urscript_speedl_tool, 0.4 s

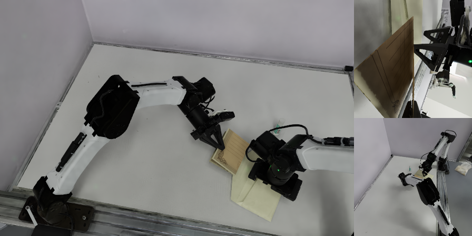R 283 843 365, 6 99 11, -85 -1 53, 92. L 133 783 469, 61 45 -65, 36 -89 -27, 1. Camera 863, 0 80 59, 100 0 0

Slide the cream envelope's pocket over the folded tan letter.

speedl(in_tool([-0.007, 0.000, -0.028, 0.00, 0.00, 0.00]), a=5) # right
rq_move(0) # right
speedl(in_tool([0.000, 0.001, 0.004, 0.00, 0.00, -0.01]), a=5) # left
rq_move(255) # left
